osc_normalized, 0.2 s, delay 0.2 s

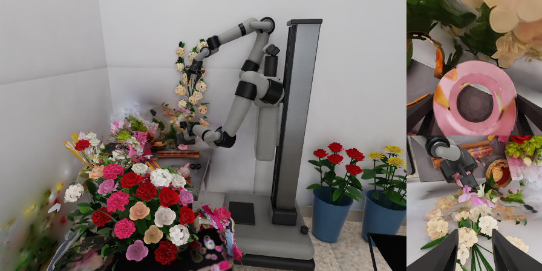R 394 -148 427, 29 0 -96, 96 0 29, 34. L 456 -174 54, 32 -68 -66, -91 -42 -1, 75. Camera 131 1233 631, 13 -93 -34, -99 -14 0

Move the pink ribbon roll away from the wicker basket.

[0.000, 0.000, 0.000, 0.000, 0.000, 0.000, 0.23, -0.042, -0.003, 0.002, 0.000, 0.000, 0.000, -0.42]
